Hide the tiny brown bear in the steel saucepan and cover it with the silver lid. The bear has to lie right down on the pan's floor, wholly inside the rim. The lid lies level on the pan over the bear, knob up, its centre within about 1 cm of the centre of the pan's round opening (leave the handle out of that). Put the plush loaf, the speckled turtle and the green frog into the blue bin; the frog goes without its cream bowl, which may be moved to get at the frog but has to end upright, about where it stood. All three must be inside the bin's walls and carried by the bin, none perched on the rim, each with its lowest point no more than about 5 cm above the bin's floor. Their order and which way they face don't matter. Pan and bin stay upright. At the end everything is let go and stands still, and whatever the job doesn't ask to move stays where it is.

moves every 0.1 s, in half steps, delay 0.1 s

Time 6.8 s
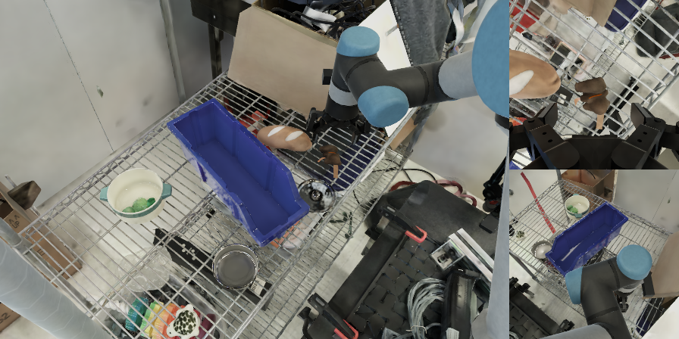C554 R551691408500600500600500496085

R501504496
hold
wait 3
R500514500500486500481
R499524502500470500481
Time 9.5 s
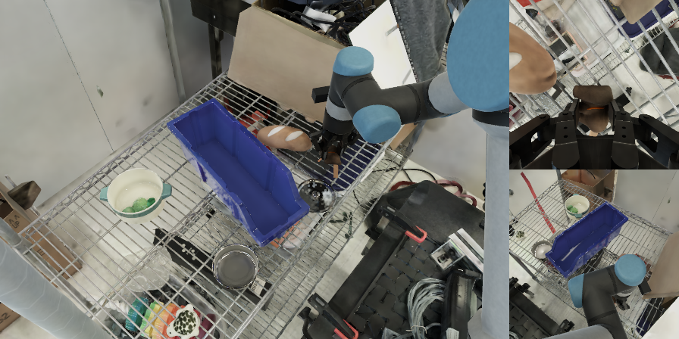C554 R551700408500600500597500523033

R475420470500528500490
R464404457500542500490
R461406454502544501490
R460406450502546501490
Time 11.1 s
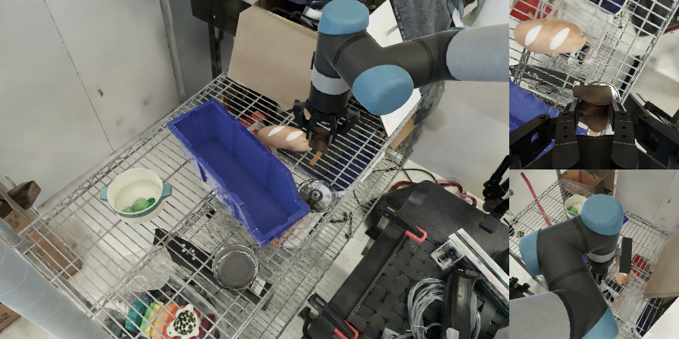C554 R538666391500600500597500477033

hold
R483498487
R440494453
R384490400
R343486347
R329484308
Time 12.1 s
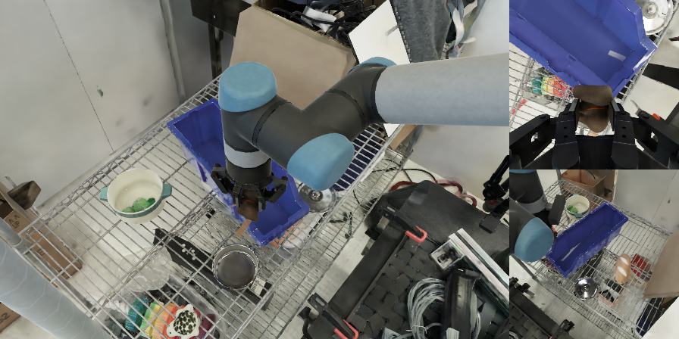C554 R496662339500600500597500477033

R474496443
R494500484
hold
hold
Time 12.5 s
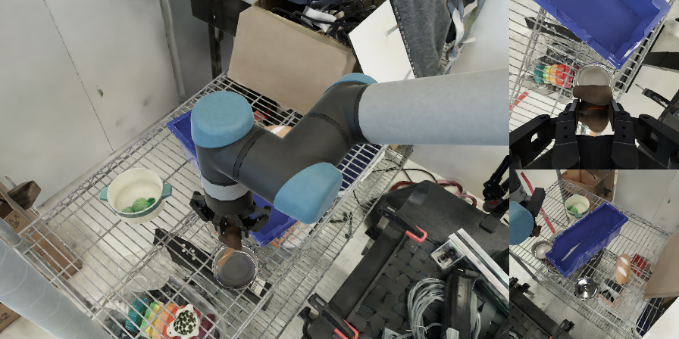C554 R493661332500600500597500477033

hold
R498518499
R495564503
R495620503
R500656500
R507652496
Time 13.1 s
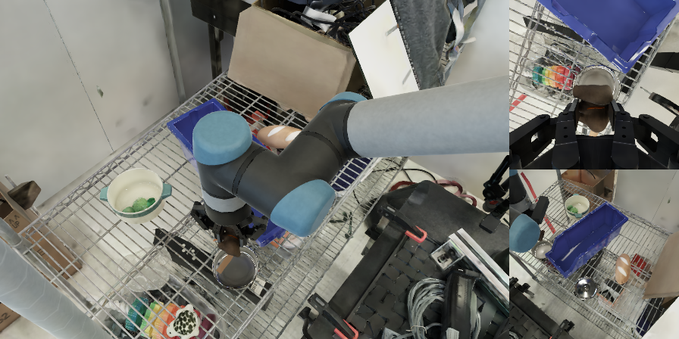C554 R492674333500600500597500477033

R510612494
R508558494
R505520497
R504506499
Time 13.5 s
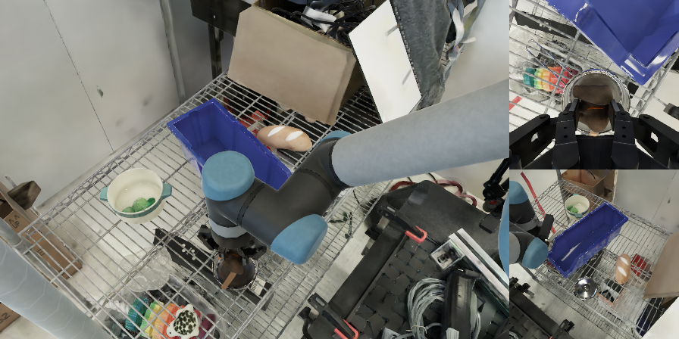C554 R492691332500600500597500477033

R504506499
R502506499
R502506499
hold
hold
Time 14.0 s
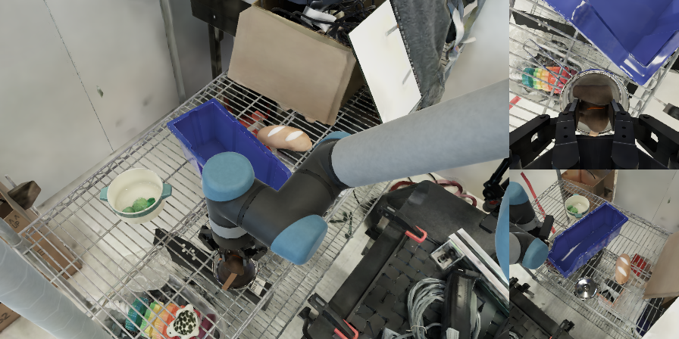C554 R493691332500600500597500477033

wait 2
R500512500
R502524501
R502532501
R502534501
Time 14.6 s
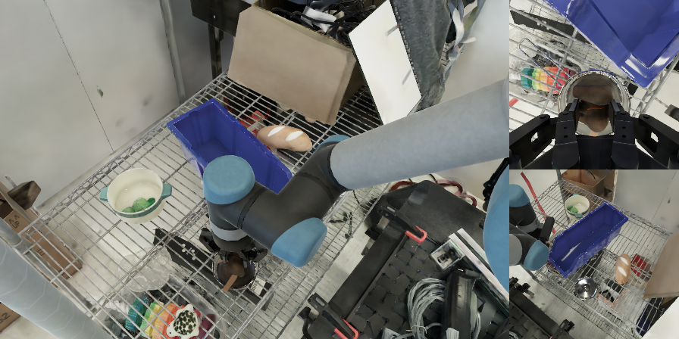C554 R493694332500600500597500477033

R502534501
R502526501
R502518501
R500514500
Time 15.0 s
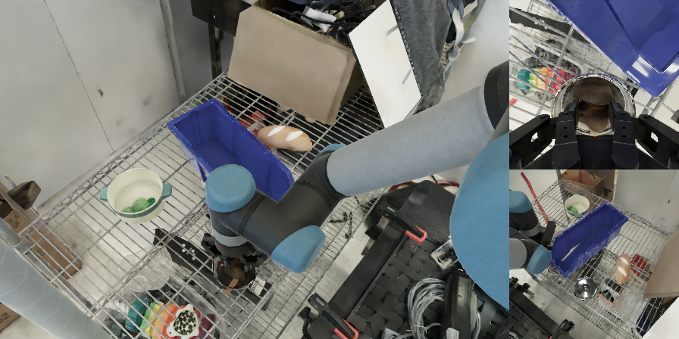C554 R493699332500600500597500477033

R500512500
R500510500
R500504500500500500516
R500502500500500500516
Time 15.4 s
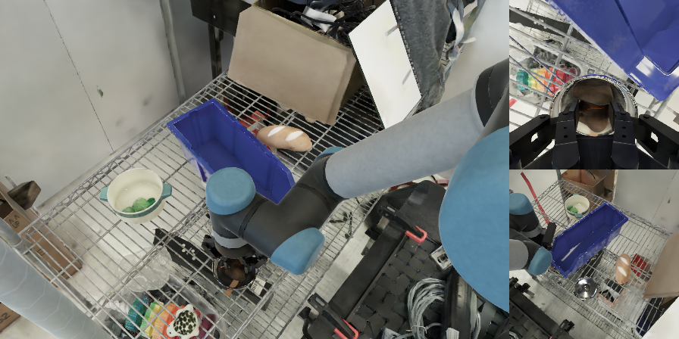C554 R493701332500600500597499477033

R500500500500500500516
R500498500500500500507
R500486500
R500472500
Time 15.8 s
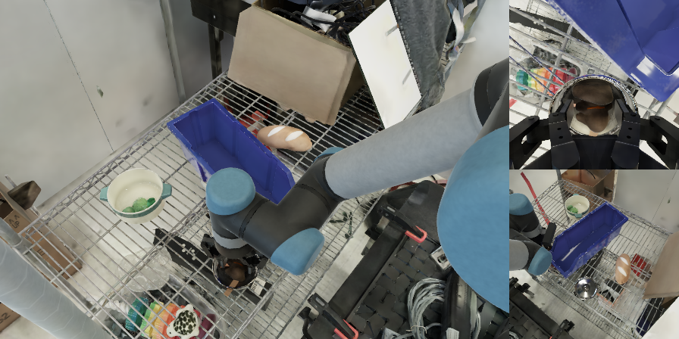C554 R493701332501600500597499477049

R500426500501500502487
R498390501501500502487
R498364501501500502488
R497364503
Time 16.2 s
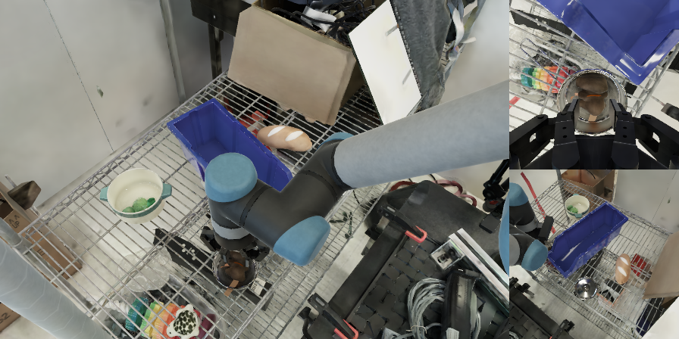C554 R494689332500600500597500477036

R498364501
R497362503
R498410501
R498456501
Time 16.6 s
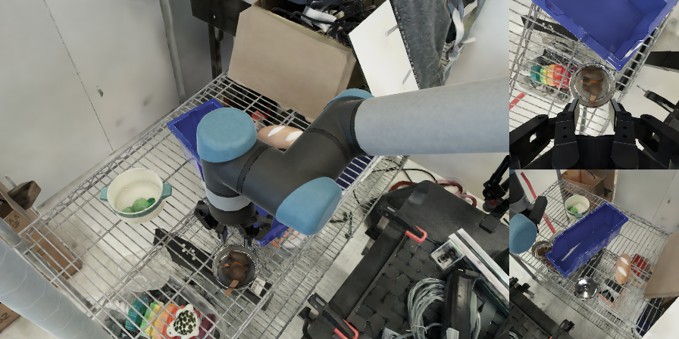C554 R494666332500600500597500477035

R498494501
R498494501
R500496500
hold
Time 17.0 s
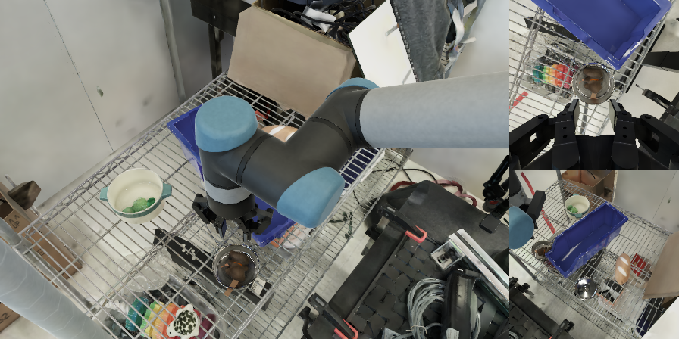C554 R493663332500600500597500477035

hold
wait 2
R508500517
R536500558
R577502612
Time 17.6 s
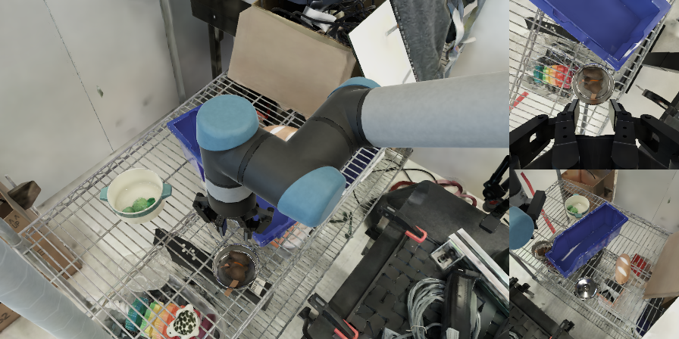C554 R494663334500600500597500477035

R617504655
R648506671
R666506664
R667506639
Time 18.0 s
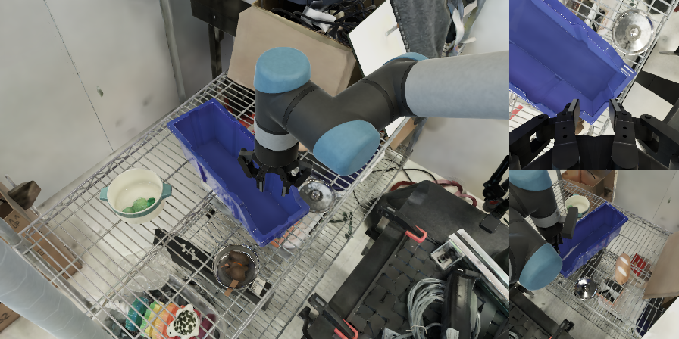C554 R515663360500600500597500477035

R643504606
R597504564
R544502527
R511502505
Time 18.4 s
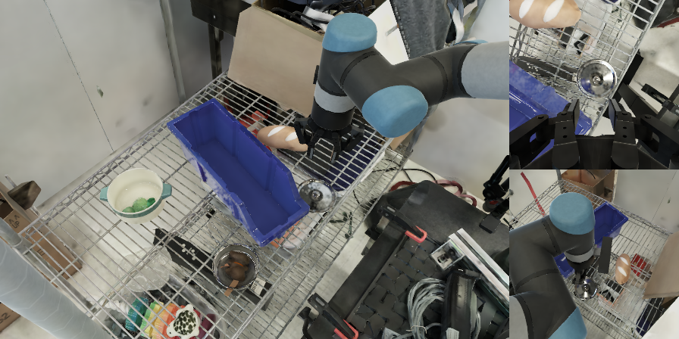C554 R539664378500600500597500477035

hold
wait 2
R499520502
R498564506
R498620506
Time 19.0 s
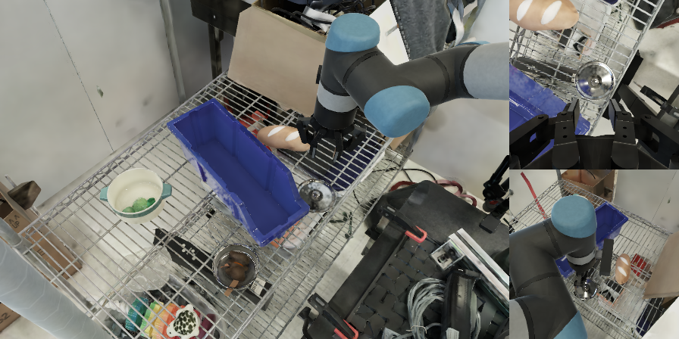C554 R539666379500600500597501477035

R500656500
R505652491
R506610487
R505554491
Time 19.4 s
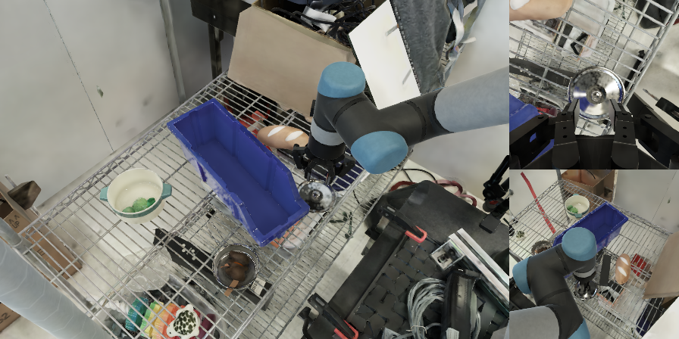C554 R539692378499600501597501477035

R501518496
R501506498
R501506498
R501504498
R501506498
R501504498
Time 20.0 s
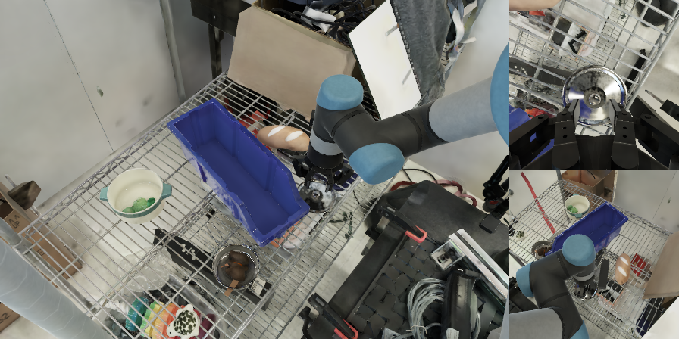C554 R539694378500600500597500477035

hold
hold
hold
R500512500
R501524498
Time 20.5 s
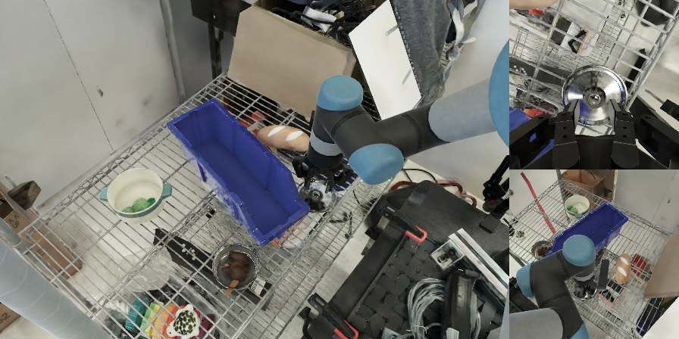C554 R539695378500600500597500477035

R501534498
R501524498
R501520498
R501518498
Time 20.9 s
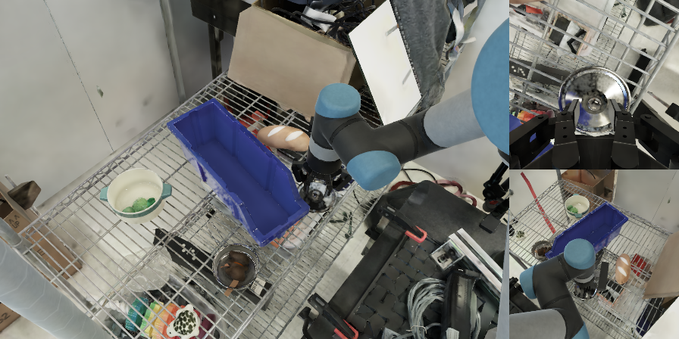C554 R539699378500600500597500477035

R501516498
R501510498
R501504498
hold
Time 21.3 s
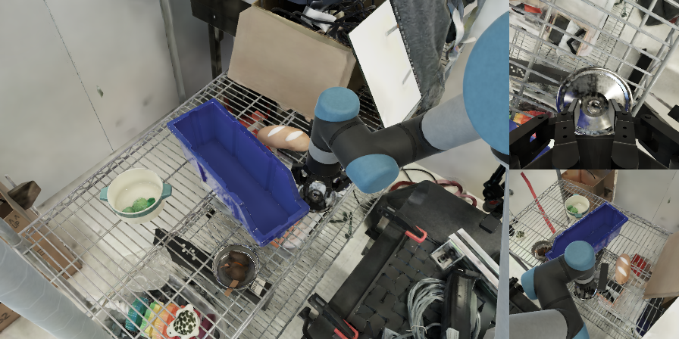C554 R539701378500600500597500477035

R501502498500500500464
R501500498500500500464
R500500500500500500467
R500500500500500500482
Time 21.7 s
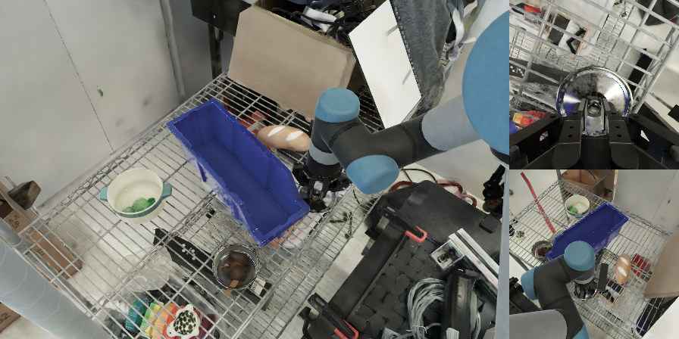C554 R539701378500600500597500477016

R500500500500500500484
R500500500500500500484
R500486500500500500484
R500474500
R500432500
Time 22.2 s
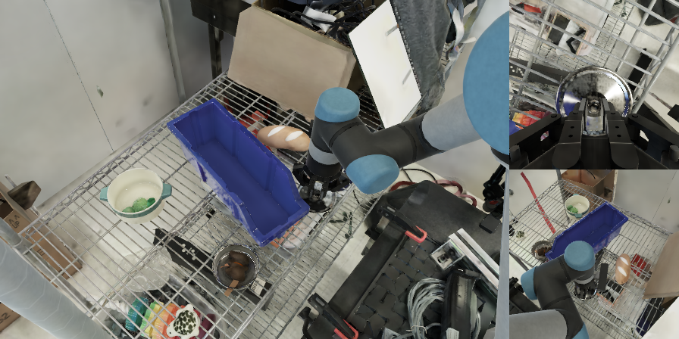C554 R539700377500600500597500477016

R499398502
R499372504
R499372504
R499372504
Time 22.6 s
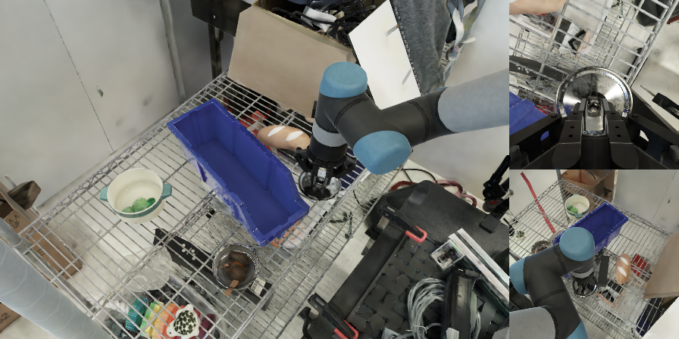C554 R539681377500600499597500477016

R499372504
R498416506
R499460504
R499494504
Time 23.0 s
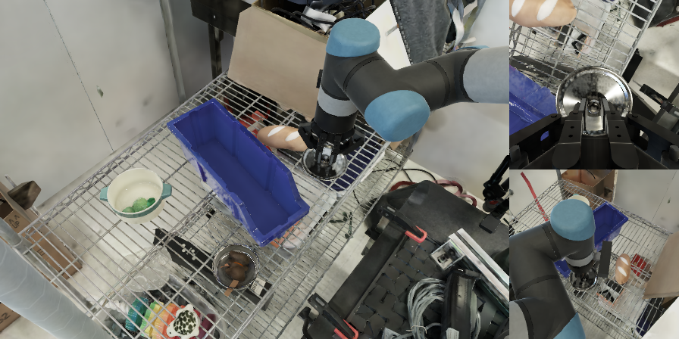C554 R539666377500600500597500477016

R499494504
R499494504
R499494502
R499496502
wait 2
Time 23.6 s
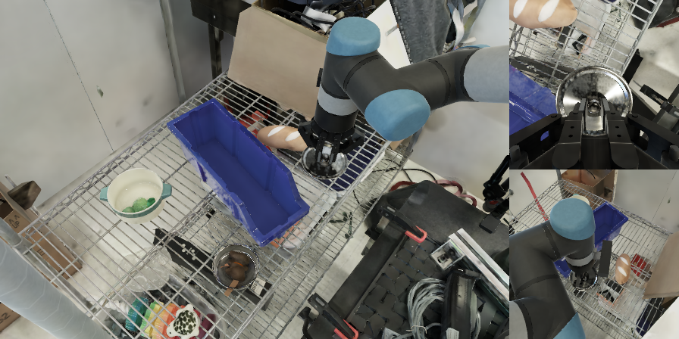C554 R539666378500600500597500477016

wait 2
R484496489500494500490
R444492462500478500490
R394484419500456500490
R352478376500434500490
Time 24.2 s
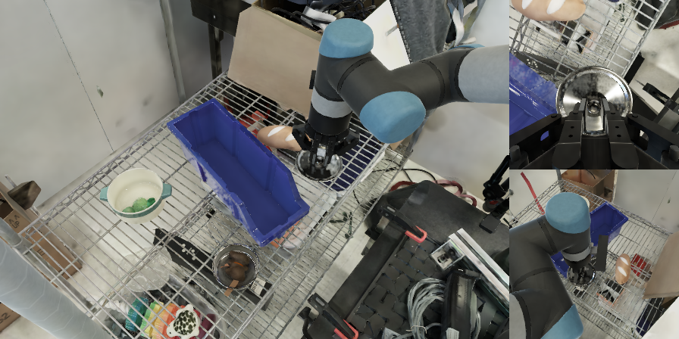C554 R533664374500600500599500485016

R336476341501422498490
R340474319501420498490
R364478317501426498490
R397482341498438499490
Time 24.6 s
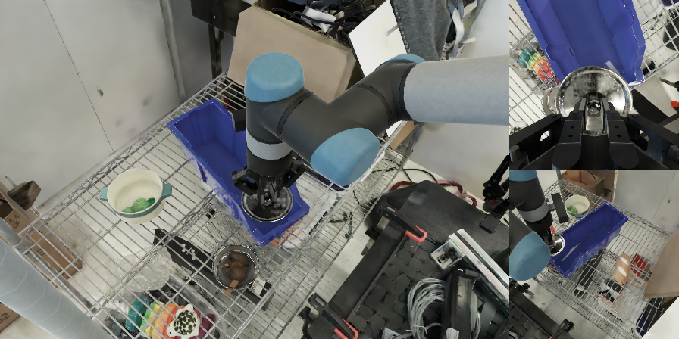C554 R502659341500600501593500537016

R438490392498458499490
R475498449498482499490
R495504486
R500504500
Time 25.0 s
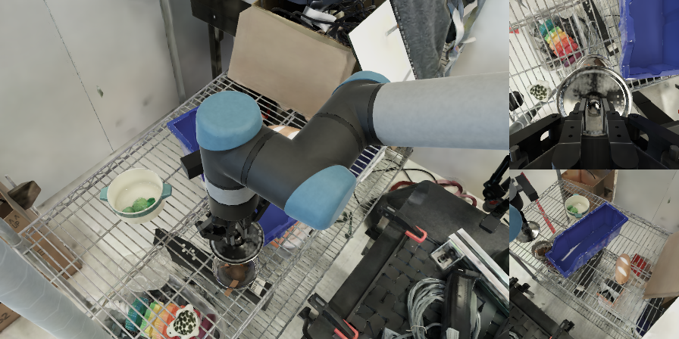C554 R495657328500600500585500552016

R500504500
R500504500
R501504498
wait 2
R498520501
R495566505
R495620505
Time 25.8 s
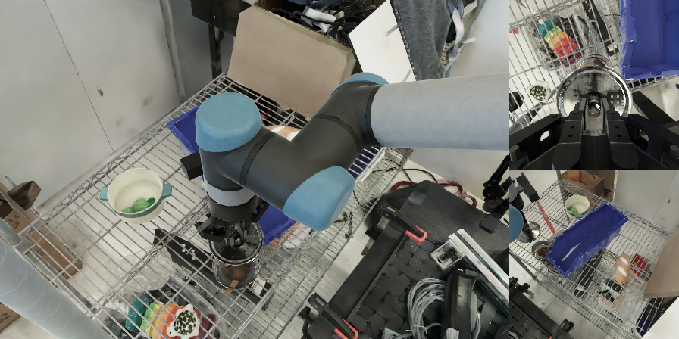C554 R494659328500600500585500552016

R498652499
R505646495
R508604494
R507552496
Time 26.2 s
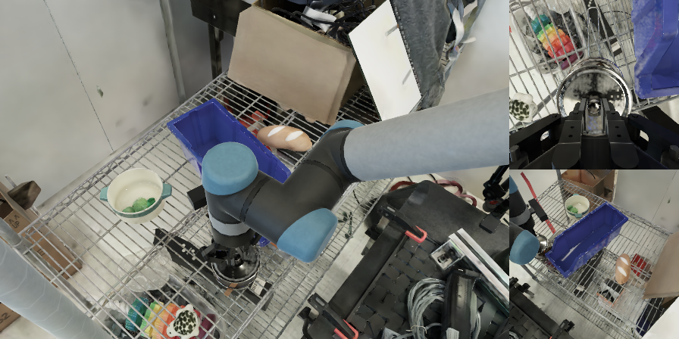C554 R494686328500600500585500552016

R502514499
hold
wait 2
R496510507
R492518512
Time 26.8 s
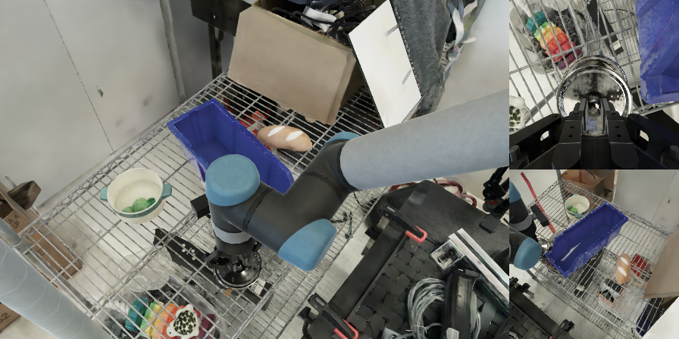C554 R494688328500600500585500552016

R488526520
R492516512
R496512507
R499506502
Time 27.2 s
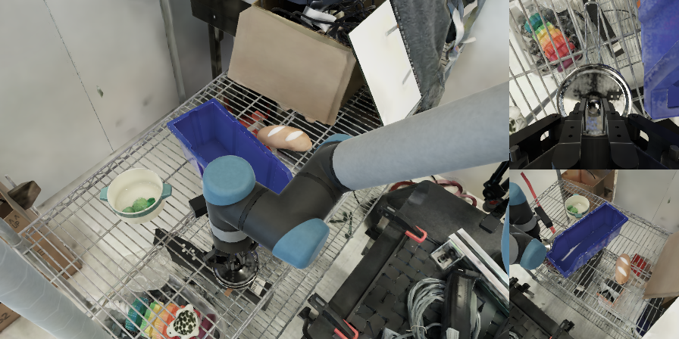C554 R493691330500600500585500552016

R499512502
R499514502
R500514500
R500510500
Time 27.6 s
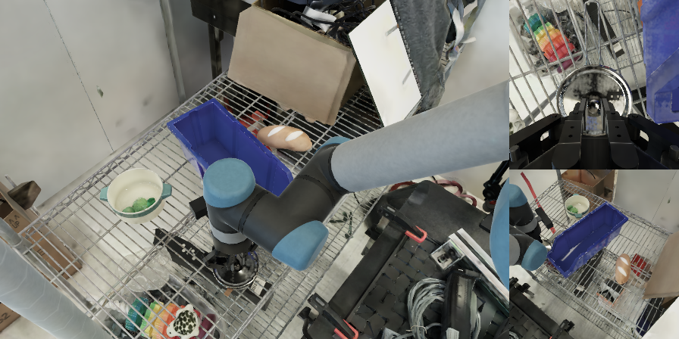C554 R493693330500600500585500552016

R500504500500500500518
R500502500500500500518
R500500500500500500518
R500500500500500500509
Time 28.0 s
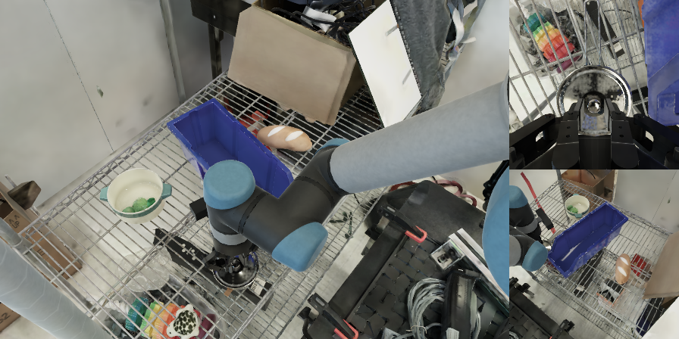C554 R493694330500600500585500552034

R500486500
R500472500
R485448486500512500500
R471432469502522501500
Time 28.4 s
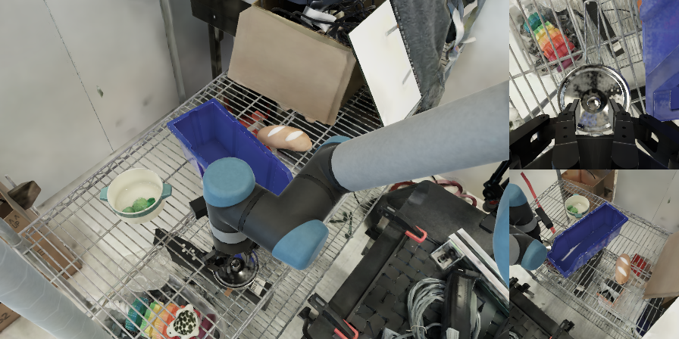C554 R493692330500600499585500552034

R453424452502536501540
R447428444502542501540
R442430440500546500540
R442430438501546502533
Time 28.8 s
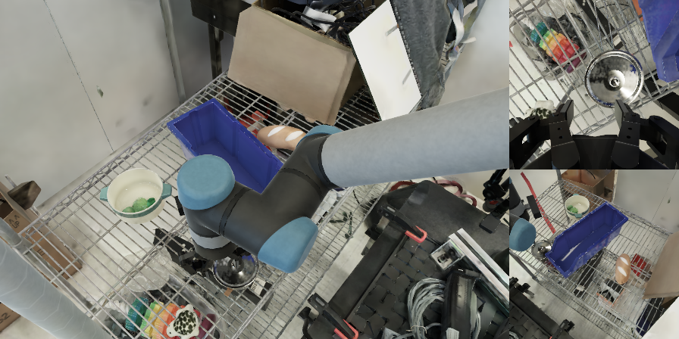C554 R484679320501600499596499528061

R463452461501528502521
R482476483501512502508
R498492499
R498492501
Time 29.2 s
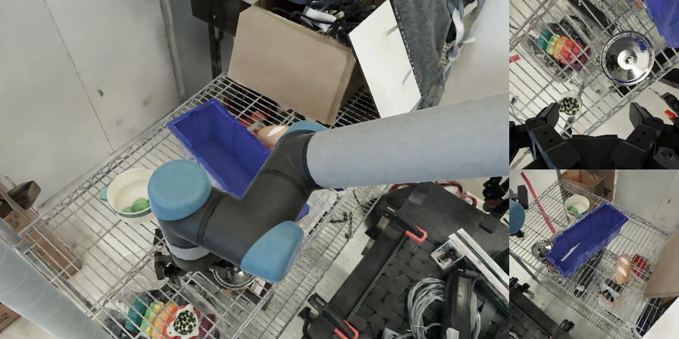C554 R480674315500600500599500516082

R500492500
R500494500
R500496500
hold
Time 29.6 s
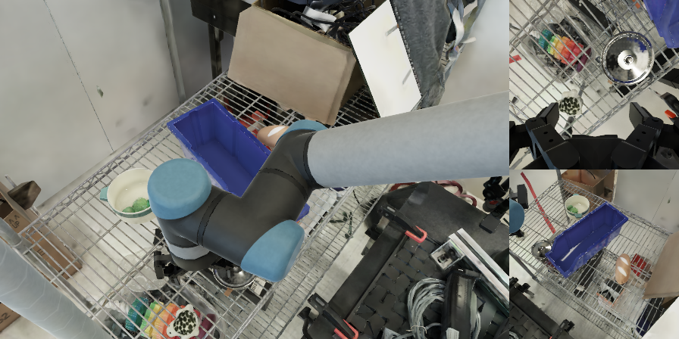C554 R480673315500600500599500516082

hold
R481526486500504500500
R445588450500512500500
R421648412500520500500
R431646411500518500500
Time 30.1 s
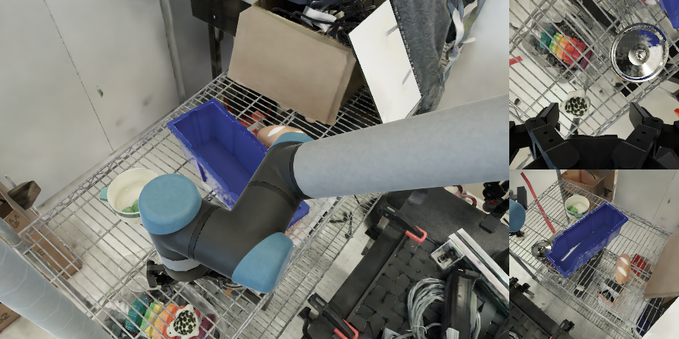C554 R474682310500600500599500512082

R466584449500510500500
R490528485
R500504500
R500504500
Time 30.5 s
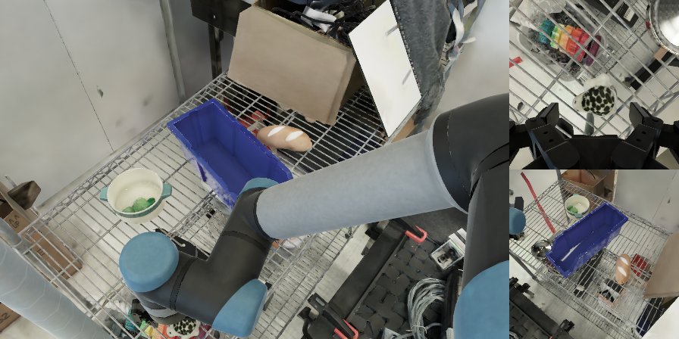C554 R468696301499600500600501506082

R500506500
R500504500
R500504500
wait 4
R500500500501502498500
R502500501501510498500
R502500501500520500500
R504502501500530500500
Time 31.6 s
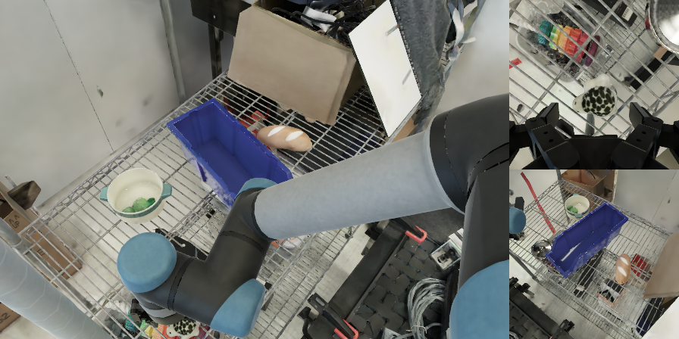C554 R468696301500600500600500501082

R504500501500540500500
R503500503500548500500
R503498503500554500500
R505498505500558500500
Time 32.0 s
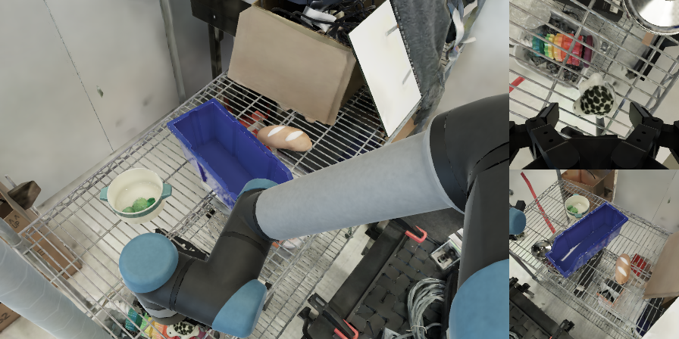C554 R468696302500600500596500473082

R507498504500562500500
R505498505500562500500
R505496504500562500500
R505494505500560500500
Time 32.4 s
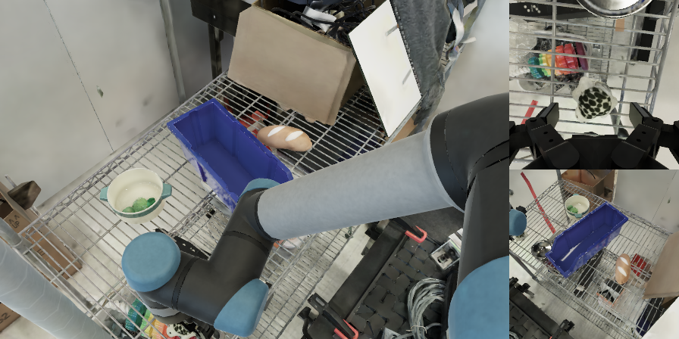C554 R469697302501600500582499443082

R505494505499558502500
R503494505499552502500
R503494503499546502500
R503494503502538501500
